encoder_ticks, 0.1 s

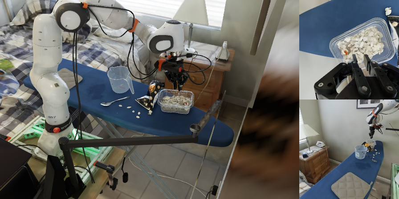R joints -27 11 -23 -116 -3 132 -33, 387 -467 131, -2 -13 -99, 23 96 -13, 22. Camera -690 -792 914, 72 32 -61, 41 -91 0
1744,2173,1791,725,2016,3553,1673,22

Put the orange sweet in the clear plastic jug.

1712,2266,1794,795,2044,3584,1590,22
